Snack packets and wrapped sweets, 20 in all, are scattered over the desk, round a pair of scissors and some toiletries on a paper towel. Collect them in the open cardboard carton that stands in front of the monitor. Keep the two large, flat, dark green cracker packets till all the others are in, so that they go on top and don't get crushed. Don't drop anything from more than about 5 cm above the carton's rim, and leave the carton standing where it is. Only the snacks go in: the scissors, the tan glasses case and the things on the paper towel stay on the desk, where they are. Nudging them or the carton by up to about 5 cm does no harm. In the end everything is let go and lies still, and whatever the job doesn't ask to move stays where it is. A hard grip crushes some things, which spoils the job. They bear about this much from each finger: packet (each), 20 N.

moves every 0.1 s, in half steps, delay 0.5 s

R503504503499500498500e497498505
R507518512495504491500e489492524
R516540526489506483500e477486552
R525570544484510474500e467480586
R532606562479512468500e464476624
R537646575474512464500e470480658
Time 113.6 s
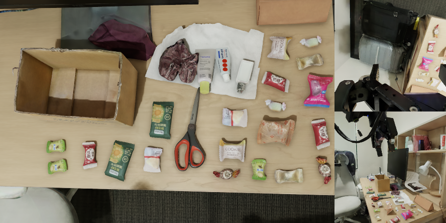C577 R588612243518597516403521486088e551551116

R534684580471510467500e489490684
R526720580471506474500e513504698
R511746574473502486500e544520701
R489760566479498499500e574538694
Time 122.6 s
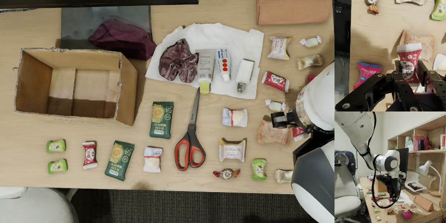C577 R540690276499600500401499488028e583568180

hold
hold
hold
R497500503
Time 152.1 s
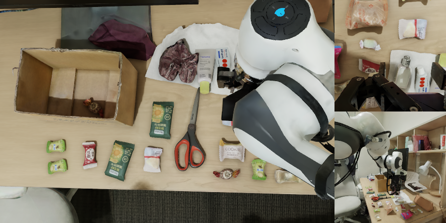C577 R522693295498600496401498511070e583589200

R580512523509500498500
R574512525509498498500
R566510524509496498500
R546508525509494498500
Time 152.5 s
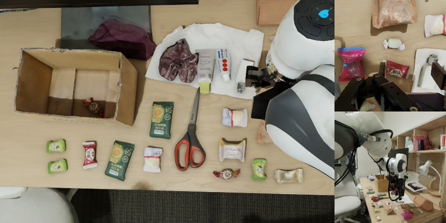C577 R534697295498600496401499515070e587589198

R533504525510494500500
R524504527510492500500
R521502526510492500500
R517502527508492501500
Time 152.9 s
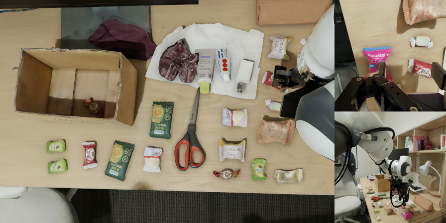C577 R547701295499600495402500519070e591590196

R513502526508492501500
R510502528508492501500
R508502529510492502500
R508502529510492502500
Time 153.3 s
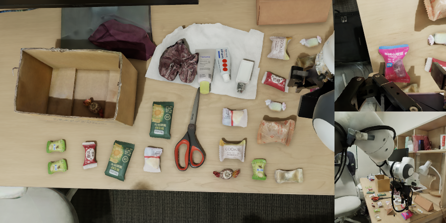C577 R554702295500600496402501519070e593590194

R507502531510492502500
R501500530508492501500
R495500529508492501500
R491498530508492501500
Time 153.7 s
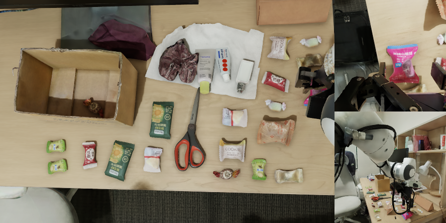C577 R557703294500600495402501519070e594590193

R488498530510492502500
R488498530510492502500
R488498530508492501500
R489498524507494502500
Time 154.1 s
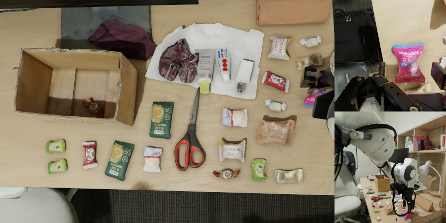C577 R559703294500600496402501519070e595590193

R491498520504496502500
R494496515
R496496511
R498496507
hold
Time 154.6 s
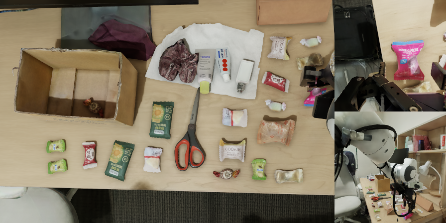C577 R559704296500600499401500516070e595591193

hold
hold
R502500496
R502500496
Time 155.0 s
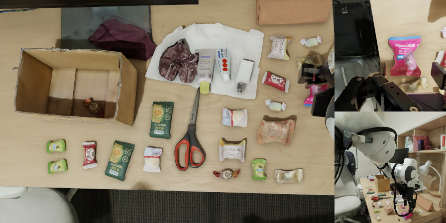C577 R558703298499600500401499516070e595592194

R502500496
R502500496
R502500496
R502500496
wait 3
R500522503
R501540507502500499500
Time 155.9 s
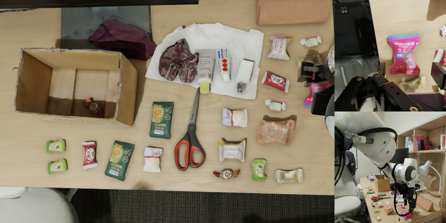C577 R558703298499600500401499516070e595592194

R502546509
R500552510
R499548511
R500542513506502501500
R498536514507502502500
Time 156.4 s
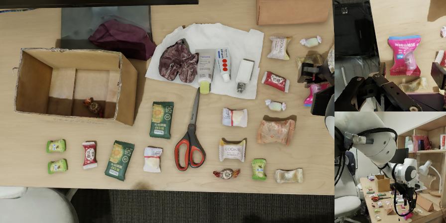C577 R558704298500600499401500515070e595593194

R498530514507504502500
R497524513507504502500
R497522513506504501500
R498522510506504501500
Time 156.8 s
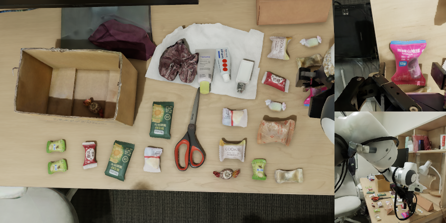C577 R558711297501600498401501514070e596596196

R499520508506504501500
R499518506506504501500
R499514506506504501500
R498510507506504501500
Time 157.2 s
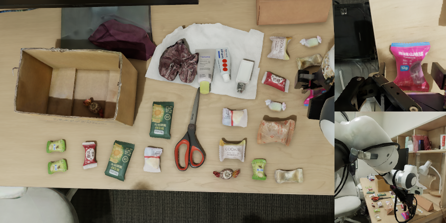C577 R558714297500600498401500514070e596598197

R496508508506504501500
R496506508506504501500
R496506508506504501500
R498506510506504501500
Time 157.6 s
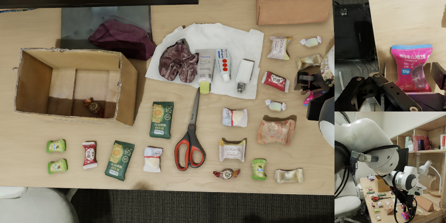C577 R559716297500600497401500513070e596599197

R498506507504504499500
R500504503
hold
hold
R502498499
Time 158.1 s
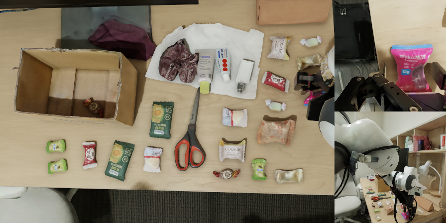C577 R558716297500600498401500514070e596599197

R503498497
R503498497
R502498496
R502496496
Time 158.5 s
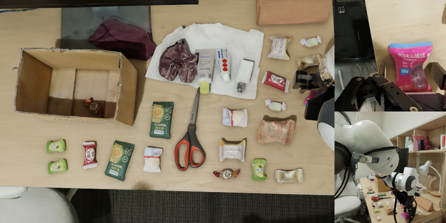C577 R558717298500600500401500515070e596599198

R502496496
R502496496
R502496496
R502498496
R500498497
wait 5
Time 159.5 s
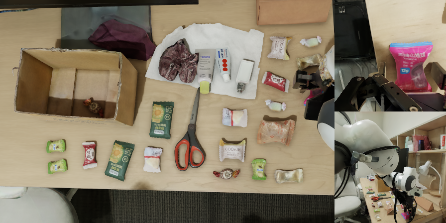C577 R558717298500600500401500515070e596599198

R500500500501500502480
R500502500501500502480
R500502500500500500483
R500500500498500501493
hold
R500502500
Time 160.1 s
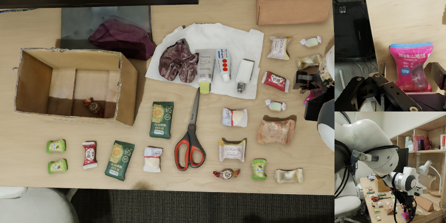C577 R558717298500600500401501515067e595598198

R499490498
R497480500
R489458499
R479440499
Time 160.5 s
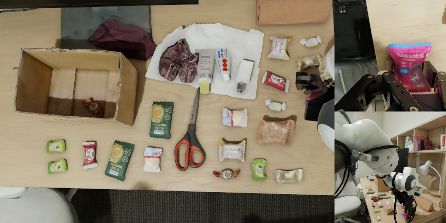C577 R558717298501600500401501515049e595598197

R456418497
R440404492
R429400488497500500500
R426400488
R437416486497500500500
R452432488
R466450489497502500500
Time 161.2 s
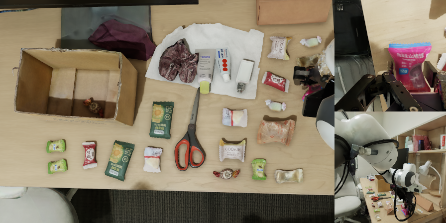C577 R553708300499600502401499515049e594594197

R474462490
R485476491
R491482492
R497486493
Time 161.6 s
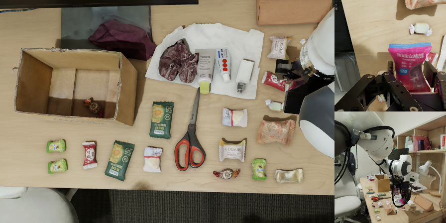C577 R543695300498600503401498515049e591589195

R498488494
R498488494
R498488494
R497488497
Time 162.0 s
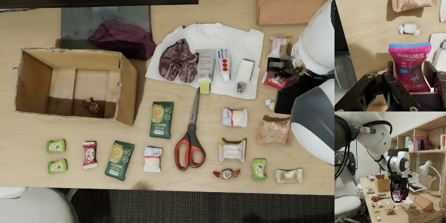C577 R540692299498600504401498515049e589586195

R500490500
R503492503
R504496505
R501500504
hold
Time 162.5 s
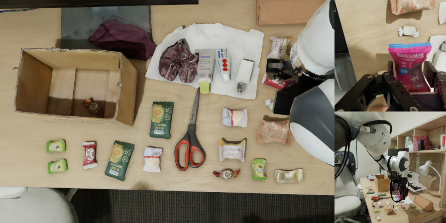C577 R539691298498600502401498515049e589586195

hold
hold
hold
hold
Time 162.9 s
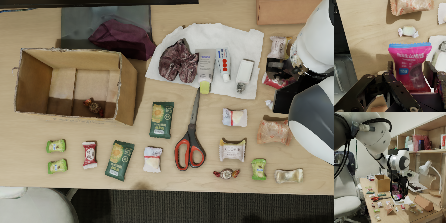C577 R539690298499600502401499516049e589586194

hold
hold
hold
hold
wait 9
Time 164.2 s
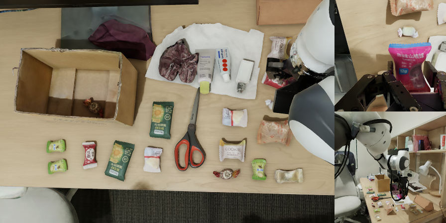C577 R539691298498600501401498516049e589586195

hold
R478494502
R456488502
R427482502
R412476502
R410474500500504500500
R412474499
R415474499503506500500
R419474498
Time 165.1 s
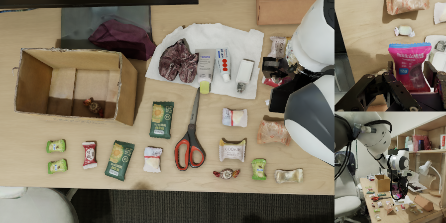C577 R535690299498600502401498514049e587586196

R418474500503506500500
R418472500
R419472501501506502500
R418472500
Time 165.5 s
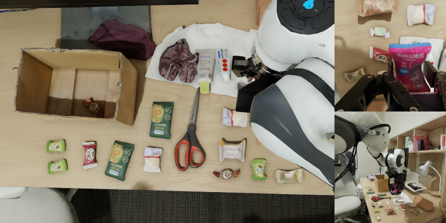C577 R520686300497600503401497513049e581586199

R416472501501506502500
R419474501501506502500
R416474501501506502500
R414476502501506502500
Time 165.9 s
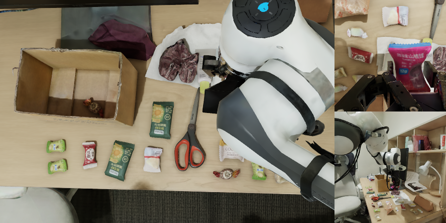C577 R506683300496600505401495513049e575586202

R417478502501506502500
R416480504501506502500
R414480505501506502500
R418482507501506502500
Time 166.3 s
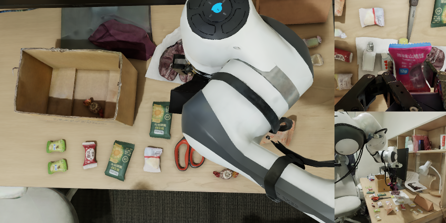C577 R492679300495600506401494512049e569586205

R418484507501508502500
R418484510501508502500
R421486510503508500500
R419488511503506500500
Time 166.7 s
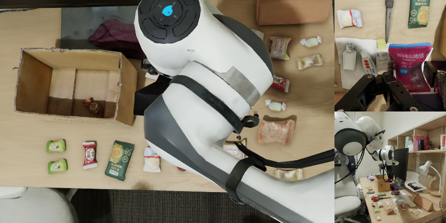C577 R478675300494599508401493512049e561587207

R418492512503506500500
R419494514503506500500
R417498515503508500500
R416502517503508500500
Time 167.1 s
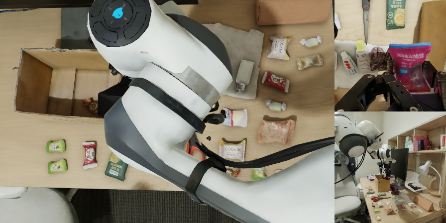C577 R464671300492599509401491512049e553589209

R420504518504508499500
R427512521504506499500
R437518520504506499500
R455522521504508499500
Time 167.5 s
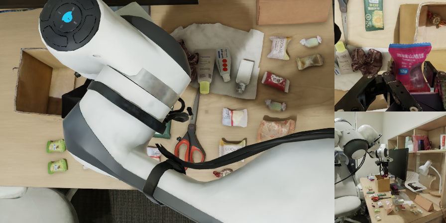C577 R450669300490599510401489512049e544591211

R471530521503508497500
R485534520502508499500
R494534518502508499500
R497530515502506499500
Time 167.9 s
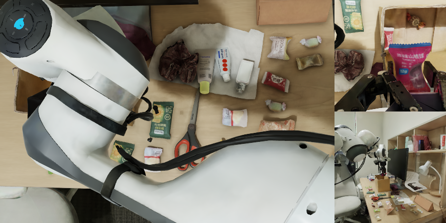C577 R435669300489599512401488511049e533596212

R498526514503506497500
R498522514504506499500
R500522513504506499500
R501524514504506499500
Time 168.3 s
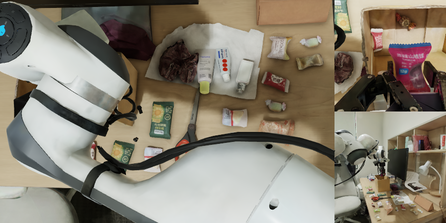C577 R431673301489599512401487512049e528600212

R501524514504506499500
R500520516504506499500
R500514516506506501500
R500510516506506501500
